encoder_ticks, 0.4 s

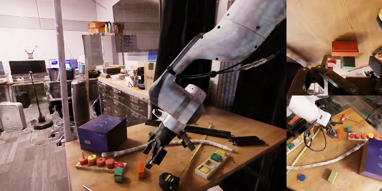R joints -19 11 27 -139 76 160 -117, 538 99 61, 35 46 -82, -79 61 0, 81. Camera 136 475 469, 71 -66 -25, -69 -73 -2
1831,2175,2352,462,2912,3869,717,81

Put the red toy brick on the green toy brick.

1855,2273,2358,518,3008,3936,629,81
